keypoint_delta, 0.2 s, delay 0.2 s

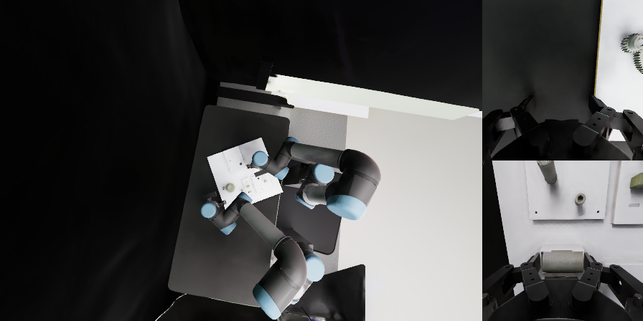R 105 1262 159, 3 100 1, -94 3 -34, 64. L -159 1283 -99, 0 100 0, 94 0 35, 85. Camera 1293, 0 99 15, 100 0 0

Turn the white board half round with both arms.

R472500498456501497541498506 L540498447493499527508501479
